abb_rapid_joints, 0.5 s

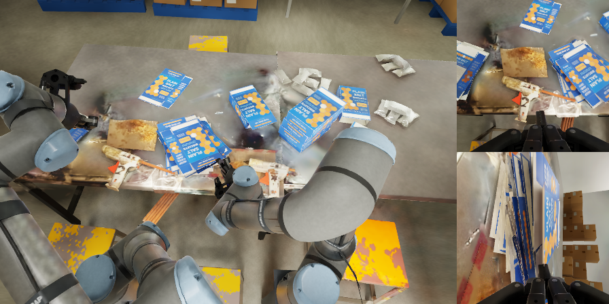R joints -34 -103 -133 -145 -67 103, 481 -9 82, 80 50 -33, 33 11 94, 2. L joints -45 -53 -111 -86 71 42, 371 361 422, 47 0 -88, -2 -100 -1, 1. Camera -113 -49 1037, 56 0 -83, 3 -100 2
T_ROB_R: MoveAbsJ [-33.6,-103.5,-132.5,-145.2,-67.0,102.9], vmax, fine, tool0;
T_ROB_R: g_MoveTo 2.1;
T_ROB_L: MoveAbsJ [-45.0,-52.7,-110.9,-85.9,70.6,42.4], vmax, fine, tool0;
T_ROB_L: g_MoveTo 0.6;

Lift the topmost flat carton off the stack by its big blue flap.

T_ROB_R: MoveAbsJ [-36.0,-100.8,-135.1,-138.2,-70.9,126.3], vmax, fine, tool0;
T_ROB_R: g_MoveTo 0.3;
T_ROB_L: g_MoveTo 0.0;
